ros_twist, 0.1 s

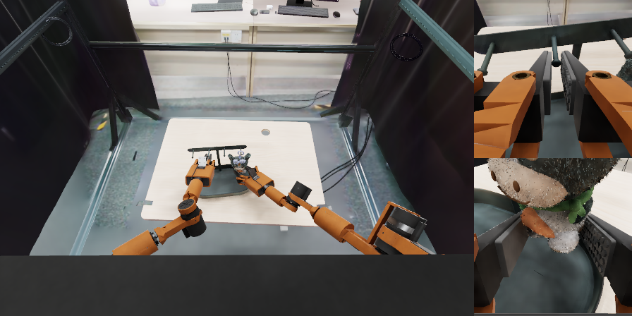R 609 -12 64, 74 52 -43, 57 -82 0, 45. L 591 119 184, 87 -6 -50, -7 -100 0, 8. Base. Camera 58 -1 932, 58 0 -82, 0 -100 -1

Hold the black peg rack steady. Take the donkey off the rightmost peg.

right_twist: {linear: {x: -0.044, y: 0.002, z: 0.006}, angular: {x: 0.00, y: 0.00, z: 0.00}}
right_gripper: {position: 0.040}
left_twist: {linear: {x: 0.000, y: 0.000, z: 0.000}, angular: {x: 0.00, y: 0.00, z: 0.00}}
left_gripper: {position: 0.003}
cmd_vel: {linear: {x: 0.000, y: 0.000}, angular: {z: 0.00}}
